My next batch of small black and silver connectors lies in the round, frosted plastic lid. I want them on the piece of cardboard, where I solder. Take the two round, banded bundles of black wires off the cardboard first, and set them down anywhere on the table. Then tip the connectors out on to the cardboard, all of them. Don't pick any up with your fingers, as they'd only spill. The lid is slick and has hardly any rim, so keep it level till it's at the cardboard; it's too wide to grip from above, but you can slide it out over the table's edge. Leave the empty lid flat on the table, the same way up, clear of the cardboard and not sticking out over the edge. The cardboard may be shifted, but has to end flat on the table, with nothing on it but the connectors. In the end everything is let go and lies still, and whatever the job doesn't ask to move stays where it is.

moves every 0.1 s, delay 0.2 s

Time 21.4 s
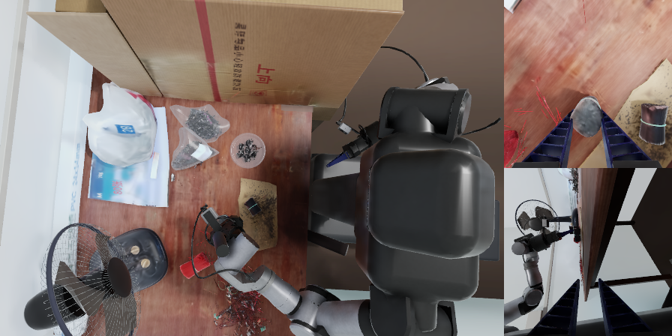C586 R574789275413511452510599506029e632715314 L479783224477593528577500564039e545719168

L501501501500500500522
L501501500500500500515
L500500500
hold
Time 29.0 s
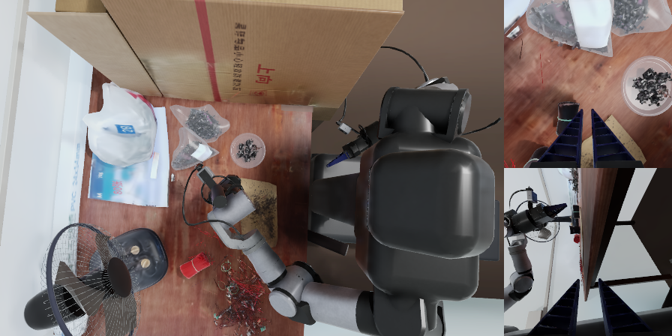C586 R574789275413511451510599506029e632715314 L478777261481592535573489567009e532709188

L499499503
hold
hold
hold
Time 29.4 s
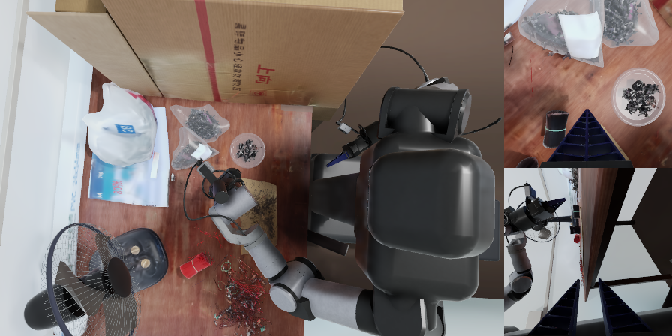C586 R574789275413511451510599506029e632715314 L478777266480590539571486569000e533710190

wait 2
L500501502500499500500e499499502
L499502508502497501500e499498503
L497504516503495502500e498497503
L497505522505493502500e496495505
L499506526507492502500e496494504
L501508528509492502500e496494504
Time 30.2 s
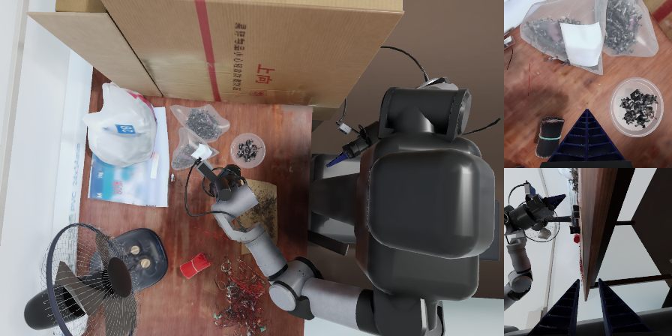C586 R574789275413511451510599506029e632715314 L477778270476588541566484573000e532709191

L501509527510492502500e495494504
L502510524510491500500e495493504
L504510521511492499500e495493504
L505509518511493498500e495494503
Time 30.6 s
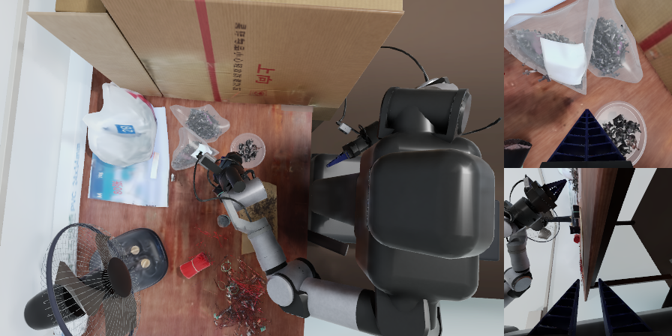C586 R574789275413511451510599506029e632715314 L477780282468581549557475578000e531707193

L506509512510495497500e496494502
L505507509509496497500e496494502
L504507505507496497500e497495502
L503505503505498498500e497496502
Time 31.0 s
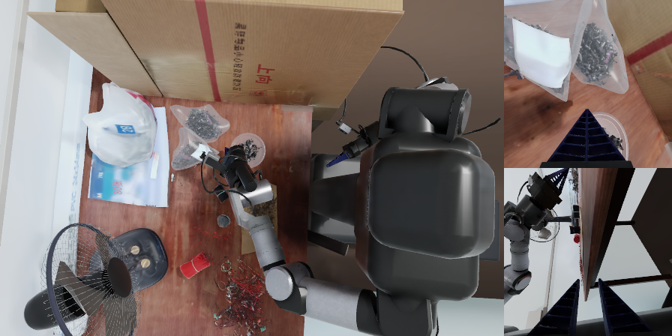C586 R574789275413511451510599506029e632715314 L480783291465572560545457578000e529704194

L500503500502499499500e498497501
L498502498e499499501
hold
hold
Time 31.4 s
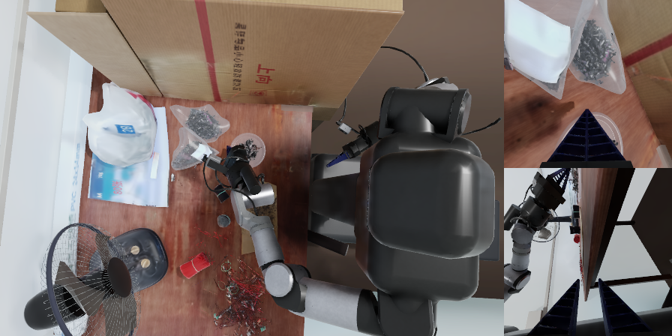C586 R574789275413511451510599506029e632715314 L481785292465569564541450576000e528703195

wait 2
L500503500
L501506500
L501505500
L502506500
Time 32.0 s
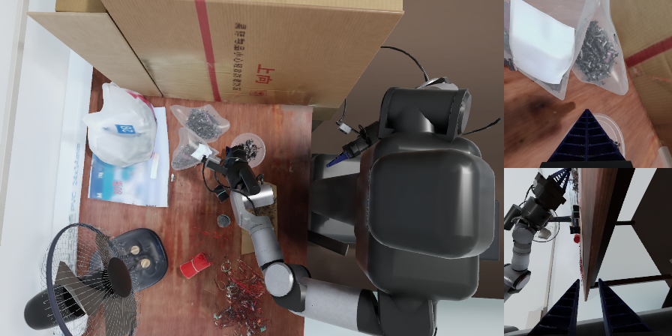C586 R574789275413511451510599506029e632715314 L480786292465569564541450576000e528703195

L502507500
L502507500
L502506499
L501506499
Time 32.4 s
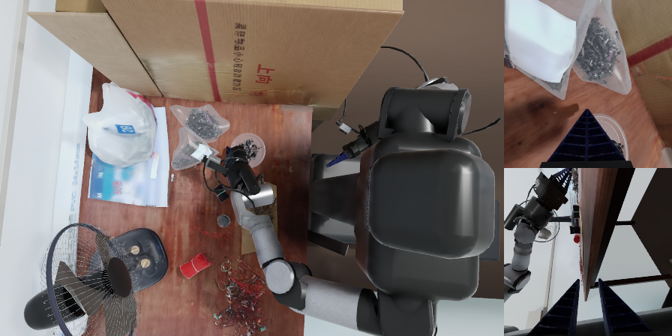C586 R574789275413511451510599506029e632715314 L481788292465569564541450576000e529704196

L502506500
L501506500
L501506500
L501506500
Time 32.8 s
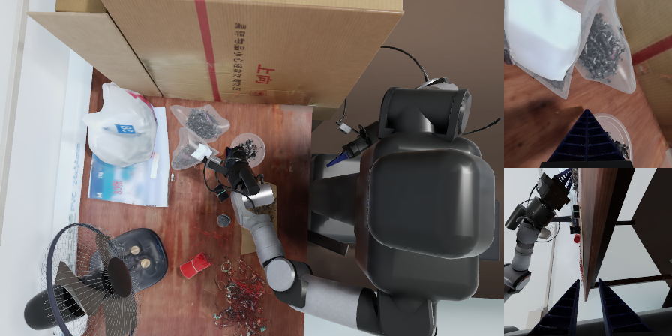C586 R574789275413511451510599506029e632715314 L481790292465569564541450576000e529704197

L501505500
L500500500
L500500500
hold
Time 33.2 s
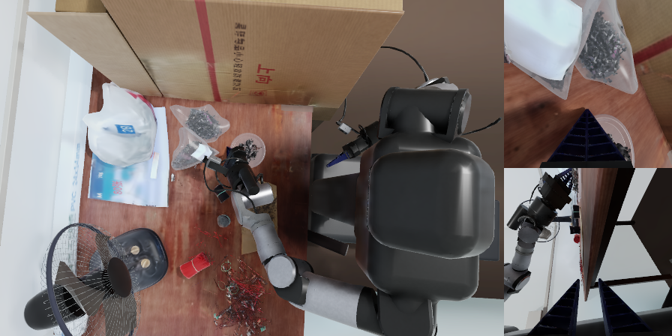C586 R574789275413511451510599506029e632715314 L480791292465568564541450576000e530705199

hold
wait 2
L504500499
L508499498
L510499498
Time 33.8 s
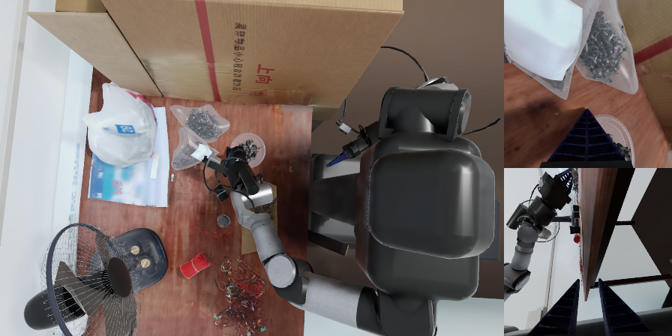C586 R574789275413511451510599506029e632715314 L481791292465569564541450576000e530705198

L510499498
L515499500501502500500
L520499501501504500500
L528500504501509499500
